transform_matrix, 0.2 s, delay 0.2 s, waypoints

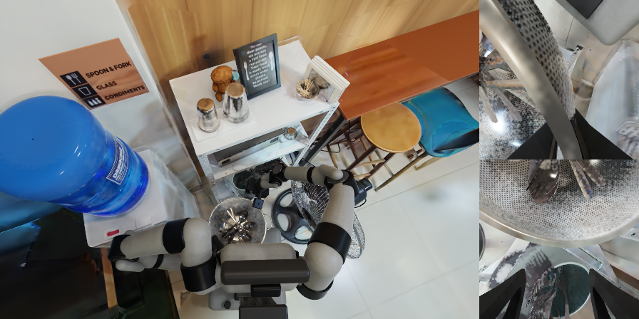R 307 -19 -476, -16 38 -91, 23 91 33, 55. L 96 154 -544, 35 -21 -91, -53 76 -38, 11. Camera 36 56 680, 36 -2 -93, -3 -100 1
right matrix: -0.959 0.229 -0.165 0.307 0.154 0.914 0.376 -0.019 0.237 0.335 -0.912 -0.476; gripper: 0.055
left matrix: -0.771 -0.529 0.355 0.096 -0.617 0.760 -0.207 0.154 -0.160 -0.378 -0.912 -0.544; gripper: 0.011

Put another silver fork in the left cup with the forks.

right matrix: -0.871 0.401 -0.283 0.276 0.281 0.880 0.382 -0.001 0.402 0.253 -0.880 -0.457; gripper: 0.057
left matrix: -0.777 -0.524 0.349 0.096 -0.610 0.763 -0.212 0.153 -0.155 -0.378 -0.913 -0.544; gripper: 0.000
